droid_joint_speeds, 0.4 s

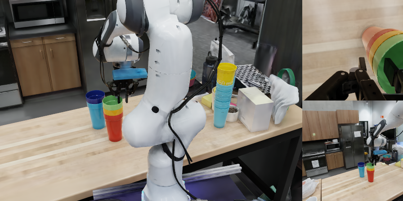R joints 7 -7 -4 -143 5 136 -1, 454 37 198, -3 7 -100, 0 100 7, 32. Camera -673 245 867, 82 -25 -51, -29 -96 -1

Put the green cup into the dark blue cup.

[0.00, 0.01, 0.00, 0.01, 0.00, -0.01, -0.01, 0.64]
